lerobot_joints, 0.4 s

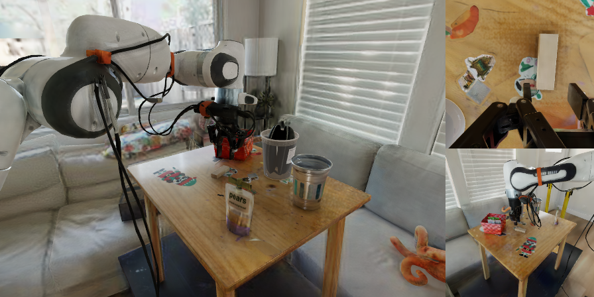R joints 3 33 9 -68 -5 96 0, 688 107 61, -11 -1 -99, -22 98 1, 45. Camera 142 -454 402, 64 67 -38, 72 -70 -2
{"j1.pos": 2.7, "j2.pos": 33.5, "j3.pos": 9.1, "j4.pos": -67.8, "j5.pos": -5.1, "j6.pos": 95.8, "j7.pos": -0.3, "grip.pos": 51}

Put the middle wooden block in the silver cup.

{"j1.pos": 4.0, "j2.pos": 36.1, "j3.pos": 8.5, "j4.pos": -62.7, "j5.pos": -5.5, "j6.pos": 92.0, "j7.pos": 1.1, "grip.pos": 52}
